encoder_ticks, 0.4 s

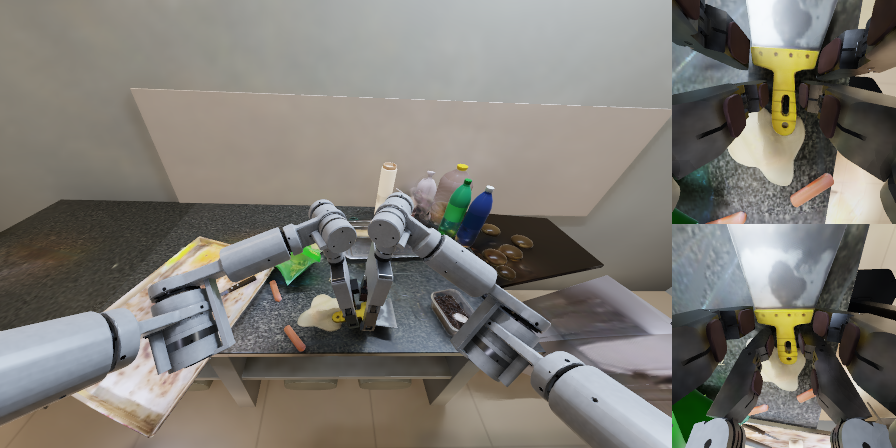R joints 157 -98 34 70 53 -109 -24, 515 -124 39, 1 7 -100, -100 8 -1, 78. L joints -141 -114 152 -58 -41 89 19, 514 -85 23, 1 -24 -97, -100 -4 0, 59. Torso joints 341. Base. Camera 61 1 760, 80 -2 -60, 0 -100 4
3832,929,2437,2840,2654,804,1770,78,439,752,3778,1386,1582,3056,2262,59,341,0,0,2048

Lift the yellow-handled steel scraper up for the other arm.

3832,929,2437,2840,2653,803,1770,77,439,752,3778,1384,1582,3056,2262,56,341,0,0,2048
